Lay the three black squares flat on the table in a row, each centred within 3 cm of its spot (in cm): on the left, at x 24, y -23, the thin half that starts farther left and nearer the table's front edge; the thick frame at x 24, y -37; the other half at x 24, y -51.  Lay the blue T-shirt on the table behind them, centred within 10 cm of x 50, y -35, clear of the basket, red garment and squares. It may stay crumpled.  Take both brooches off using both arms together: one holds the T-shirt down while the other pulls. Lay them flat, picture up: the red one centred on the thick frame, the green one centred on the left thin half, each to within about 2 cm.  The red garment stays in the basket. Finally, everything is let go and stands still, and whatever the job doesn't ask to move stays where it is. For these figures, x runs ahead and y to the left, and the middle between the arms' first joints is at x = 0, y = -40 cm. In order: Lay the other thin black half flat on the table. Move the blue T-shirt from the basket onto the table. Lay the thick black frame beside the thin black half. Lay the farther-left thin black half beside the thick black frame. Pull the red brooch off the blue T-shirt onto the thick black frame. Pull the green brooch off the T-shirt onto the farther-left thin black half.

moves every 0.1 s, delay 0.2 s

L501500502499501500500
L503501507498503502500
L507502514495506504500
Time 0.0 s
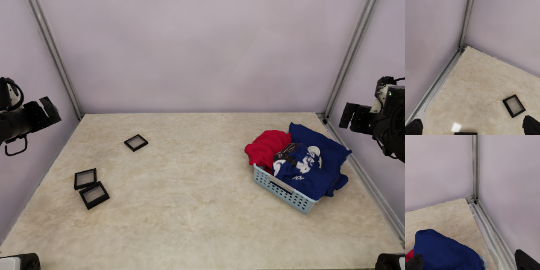C541 R614600388525531592596504472091 L385600382480544587590473535091

L511502524492511506500
L517498533490516509500
L525495542489521511500
L532499546488526512500
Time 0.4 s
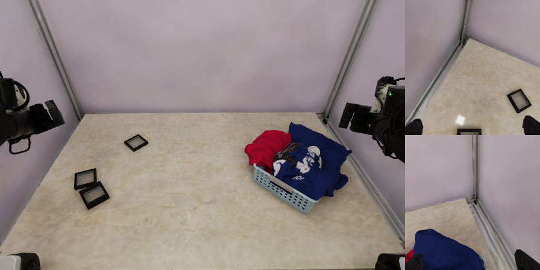C541 R614600388525531592596504472091 L385605387482553583592479533091

L536509548486529512500
L539518549485532513500
L543525548484535513500
L547531546484537512500
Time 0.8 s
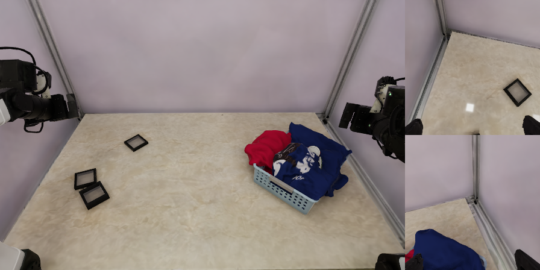C541 R614600388525531592596504472091 L393610402496564577599491513091

L550535542485538511500
L552540537486539510500
L552544530487539508500
L552546524488538507500
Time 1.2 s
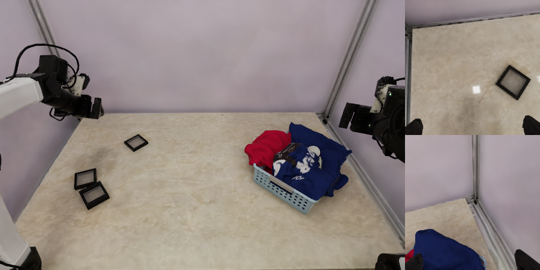C541 R614600388525531592596504472091 L405623418512577562598500481091

L549545518489536505500
L546542512490533503500
L542537507492530502500
L537530502493526500500
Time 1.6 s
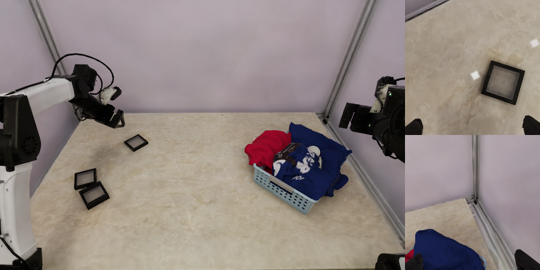C541 R614600388525531592596504472091 L418641427525586545587501450091

L531521499495521499500
L524510498497516498500
L517501497499511498500
L512494498500507498500
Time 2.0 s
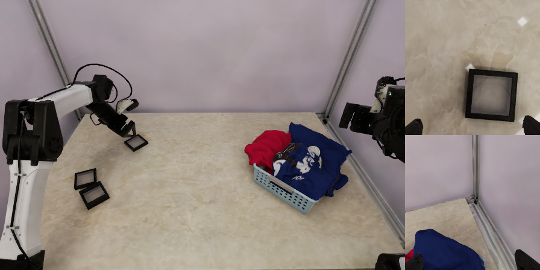C541 R614600388525531592596504472091 L425652429531589533576498435091

L511491499501506498500
L510491500501505498500
L510492500501504497500
L510492500501504497500
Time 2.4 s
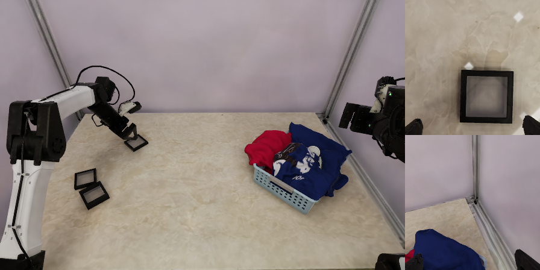C541 R614600388525531592596504472091 L426652428531590531574498433091

L509493500501503498500
L507495500501503498500
L504498500
hold
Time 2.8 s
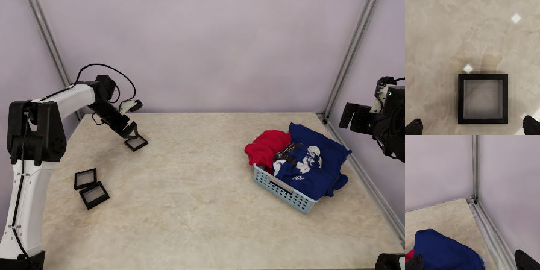C541 R614600388525531592596504472091 L428650429534588532572497430091

hold
L498501500
L498501501
L498501500
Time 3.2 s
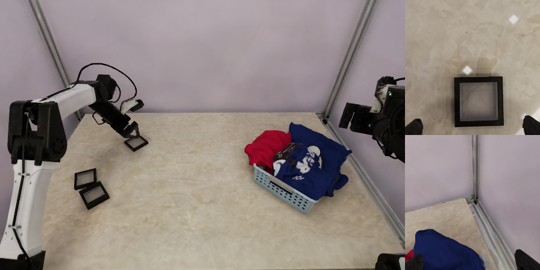C541 R614600388525531592596504472091 L429650428535588531571496430091

L498501500
L498501501
L498501500
L498501500
L499501500
L503513498
L507522496
L509529495
L509519496
L508512502
L506510504503498501500
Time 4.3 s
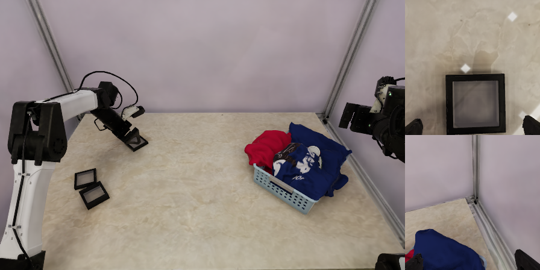C541 R614600388525531592596504472091 L430658426536589529570495429091

L504513503
L503514501
L502515500
L502517499
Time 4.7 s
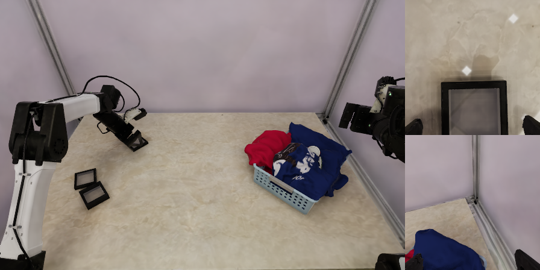C541 R614600388525531592596504472091 L431659428536588532571497429091

L501520498
L501520498
L501518497
L501515497
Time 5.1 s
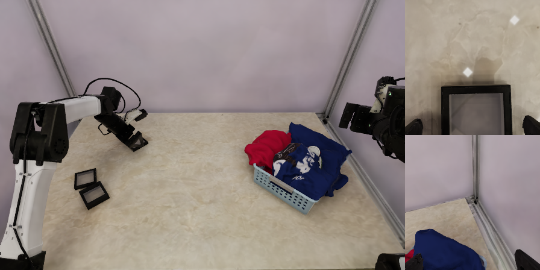C541 R614600388525531592596504472091 L431662428536587533571497429091

L501512497
L501510497
L501510496498499501500
L501510496498499501500
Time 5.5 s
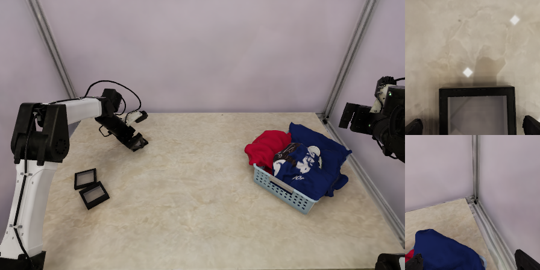C541 R614600388525531592596504472091 L431663429536587533571497429091

L501510496498499501500
L501510496498499501500
L501507497
L500505498
L500504497
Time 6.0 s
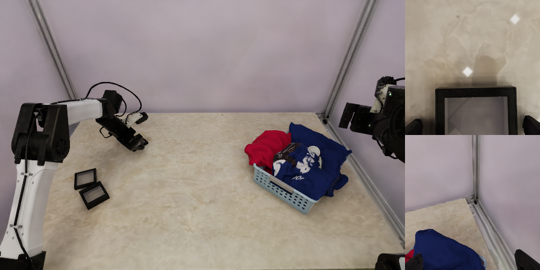C541 R614600388525531592596504472091 L431664428536588533571497430091

L500504497
L500504496
L500504497
L500504496
L499504496
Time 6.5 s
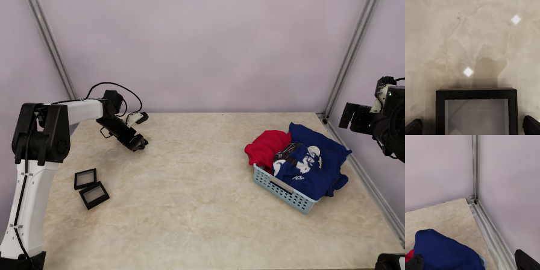C541 R614600388525531592596504472091 L432664429535588533571498430091

L499504496
L499504496
L499504496
L499504496498500501467
L499504496498500501467
L500504496497500500478
L499504496497500501490
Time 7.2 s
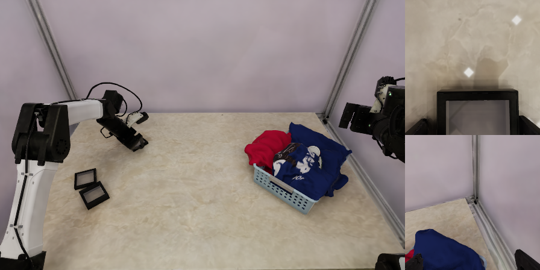C541 R614600388525531592596504472091 L432664429535587534571498430068

L500503496498500501490
L500503497498500500491
L503480494498504500490
L507457492498508501490
L518453484498511500490
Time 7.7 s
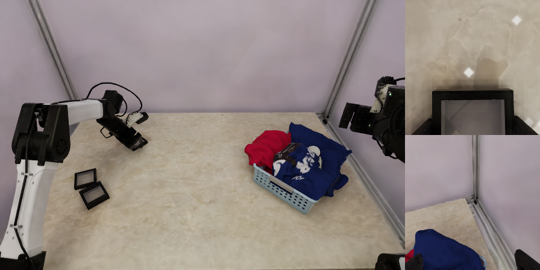C541 R614600388525531592596504472091 L432664429535587533571498430068

L530451482502513499490
L539452484507514498490
L532450494511512497490
L532450494513511496490
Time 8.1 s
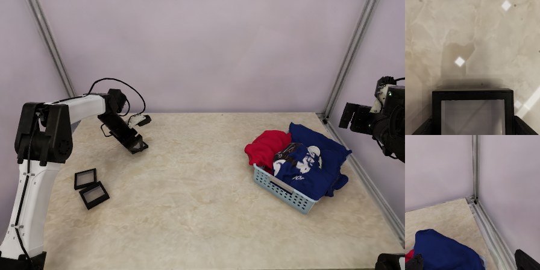C541 R614600388525531592596504472091 L437663419535592518566490425069

L532451495515509495490
L536452493516509494490
L534451501517508493490
L538452504518508493490
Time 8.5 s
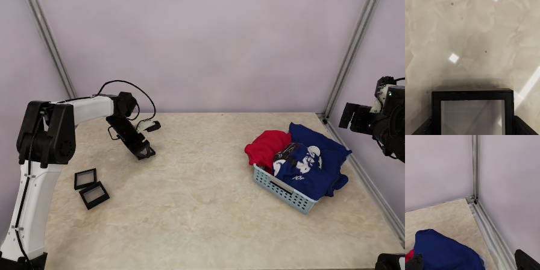C541 R614600388525531592596504472091 L445662409535593510559487420069

L538453505518507492490
L541453500518508492490
L536452505517506492490
L539453504517506491490
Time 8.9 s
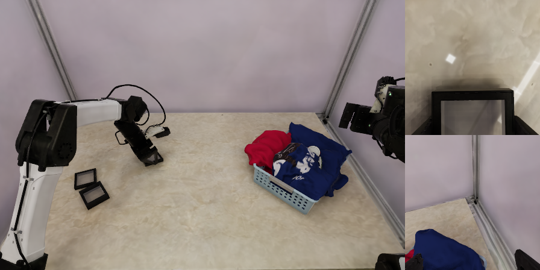C541 R614600388525531592596504472091 L454662402535593507552487416069

L539453505517506491490
L542454500517506491490
L538453505517505491490
L540454503517506491490
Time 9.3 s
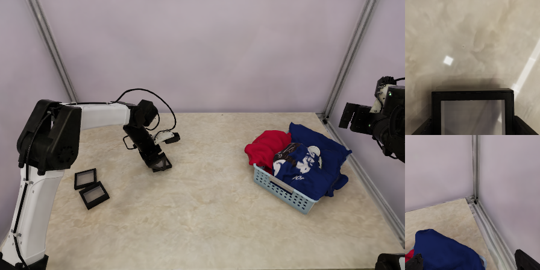C541 R614600388525531592596504472091 L464662395536593505546487412069

L540454503517505490490
L543455500516506490490
L539454504516505490490
L541454503516505489490
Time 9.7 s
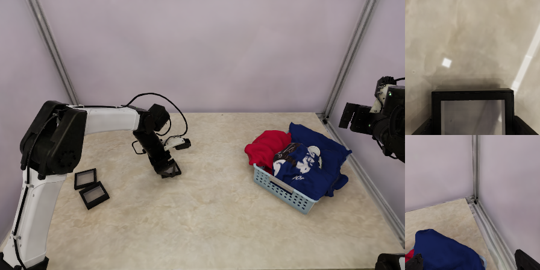C541 R614600388525531592596504472091 L473662388536593503540487409069

L542455502515505489490
L545455499515506489490
L541454503515505489490
L543454502515505488490
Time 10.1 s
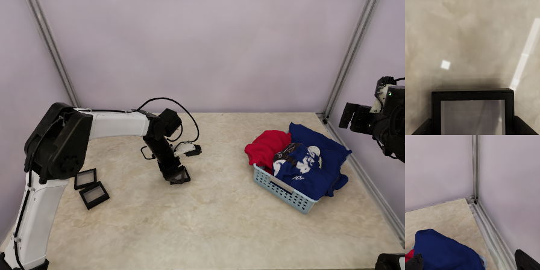C541 R614600388525531592596504472091 L482663382536593500533487407069

L545454502514505488490
L549455499514505487490
L545455503514505487490
L548455502514505486490
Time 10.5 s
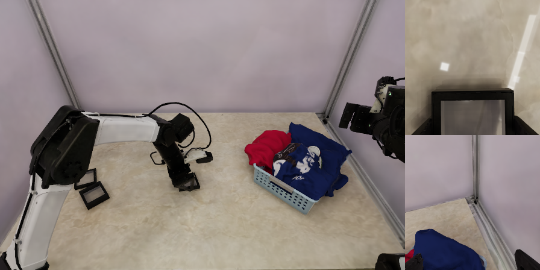C541 R614600388525531592596504472091 L490663375535594498527488405069

L549455504513505486490
L555456501513505486490
L551456505513505486490
L551462501511505487490
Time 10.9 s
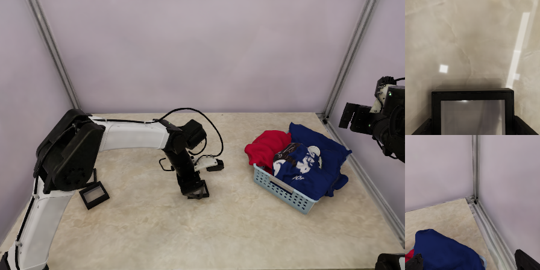C541 R614600388525531592596504472091 L499661368536593497521489403069

L549468499509505488490
L553469496509506488490
L547468498509505488490
L549468495508506488490
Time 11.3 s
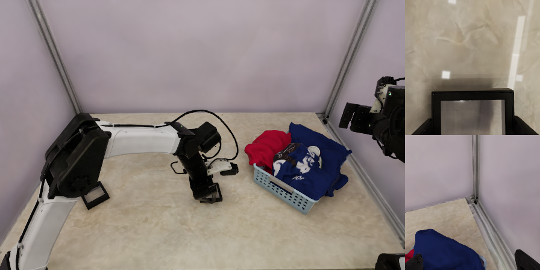C541 R614600388525531592596504472091 L509660362538593497514491401069

L549469495508506488490
L552470496508506488490
L546471497507505488490
L538478501507503488490
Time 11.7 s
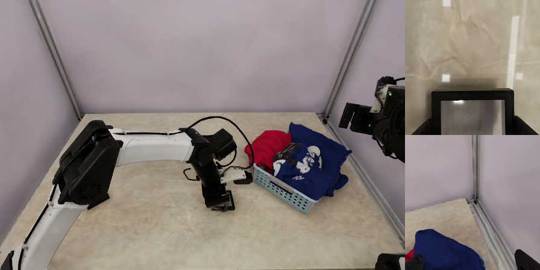C541 R614600388525531592596504472091 L519661356538593495507491401069

L531482507507501488490
L528484513507500487490
L528487513507500487490
L527490511507500488490
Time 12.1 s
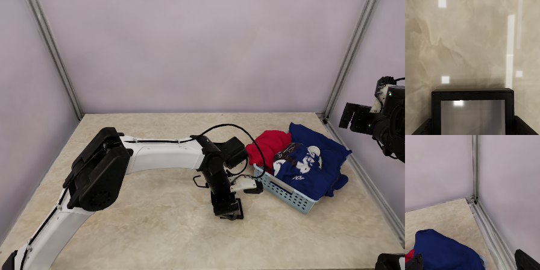C541 R614600388525531592596504472091 L523663352537593493504491400069

L524492510506501489490
L522494508505501490490
L519496507505501491490
L518498506504501492490
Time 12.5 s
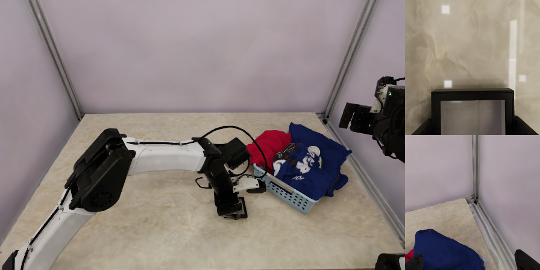C541 R614600388525531592596504472091 L526664353541591496504494400069

L516500505504501493490
L514500504503500494490
L512500504503500495490
L511500504502500496490
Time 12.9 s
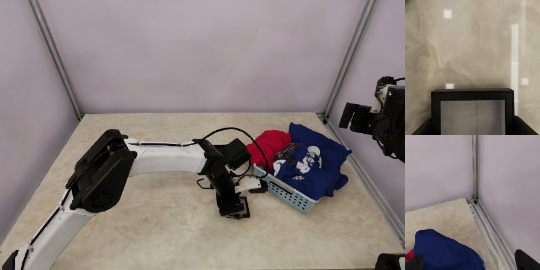C541 R614600388525531592596504472091 L528664354543590497503495400069

L510499504502500495490
L510499504502500495490
L510499504502500495490
L509499503501501496490
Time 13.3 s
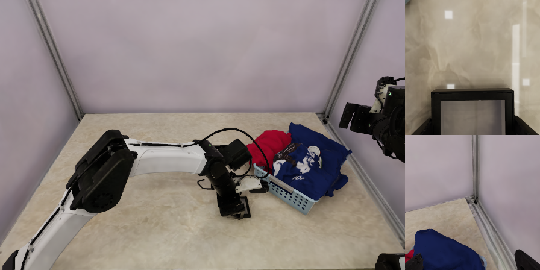C541 R614600388525531592596504472091 L528664354544590498503496400069

L507499502501501497490
L504499501
L503499501
L502499500
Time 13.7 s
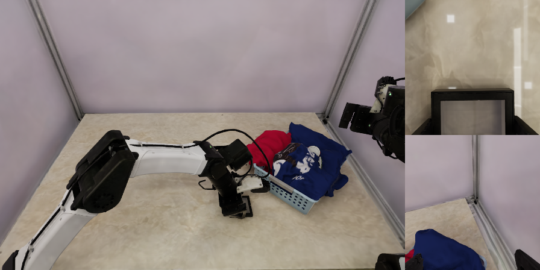C541 R614600388525531592596504472091 L530664355546589499503497400069

hold
hold
hold
R500500500500500500481 L501499500500500499524
R500500500500500500481 L501499500500500499524
